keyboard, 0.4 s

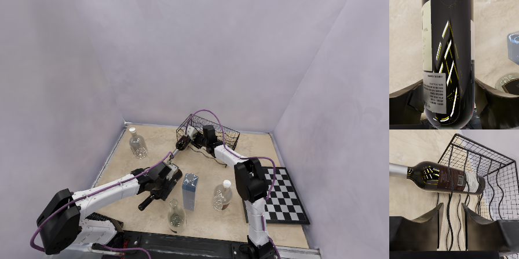R 14 739 626, -63 46 63, 43 -46 77, 33. L -154 792 328, 15 91 38, 83 9 -55, 74. Camera 873, 2 72 70, 100 -3 0

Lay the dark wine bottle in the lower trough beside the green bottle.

L> w1 x41
